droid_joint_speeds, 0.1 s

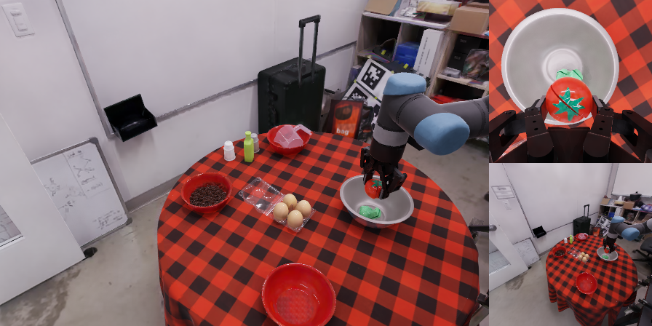R joints -210 -65 117 -141 -90 79, 518 -142 139, 0 0 -100, -95 33 0, 53. Camera 266 503 712, 61 -49 -62, -65 -76 -4

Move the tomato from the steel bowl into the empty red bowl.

[0.49, -0.05, 0.09, -0.04, 0.00, 1.22, 0.85]
